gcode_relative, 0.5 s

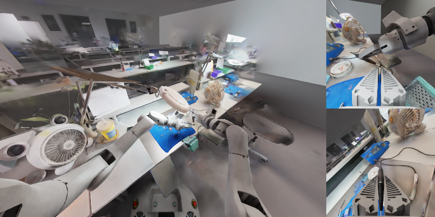R 638 -250 62, 84 13 -53, -19 -84 -50, 20. L 538 -198 58, 26 -85 -47, -96 -29 0, 8. Base. Camera 55 25 611, 78 -1 -63, 0 -100 1

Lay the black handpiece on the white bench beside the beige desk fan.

T1 G91 G1 X4.6 Y-18.9 Z-3.2 A-0.6 B0.5 C0.2 S12.2
T2 G91 G1 X-10.5 Y18.0 Z4.6 A0.9 B-0.3 C1.2 S1.2
